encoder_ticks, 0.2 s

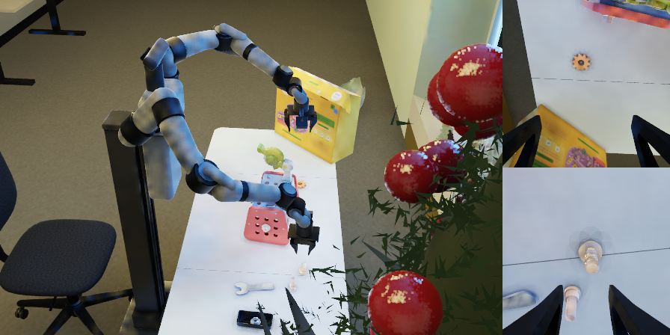R joints -44 34 -57 -75 -17 30 -63, 511 -207 102, 2 2 -100, 100 -6 1, 38. L joints -85 47 -82 -92 10 38 -70, 468 233 324, 0 7 -100, -100 -9 -1, 76. Camera 500 -1527 1342, -10 82 -56, 99 12 0
1545,2440,1402,1199,1856,2392,1334,38,1078,2586,1117,999,2159,2486,1256,76

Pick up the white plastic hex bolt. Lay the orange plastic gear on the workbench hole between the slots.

1549,2405,1405,1234,1840,2396,1333,40,1172,2599,1145,1021,2129,2467,1310,78
